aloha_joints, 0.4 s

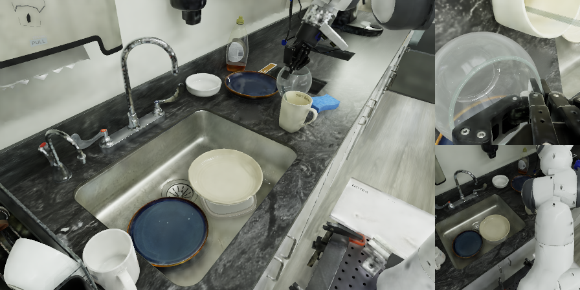R joints -25 38 -29 -81 42 94 -44, 529 -390 138, 15 46 -87, 28 83 49, 5. Camera 205 449 542, 44 -63 -64, -80 -60 5
[-0.428, 0.657, -0.513, -1.412, 0.725, 1.643, -0.771, 0.06]

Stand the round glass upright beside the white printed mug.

[-0.420, 0.607, -0.523, -1.426, 0.707, 1.611, -0.770, 0.01]
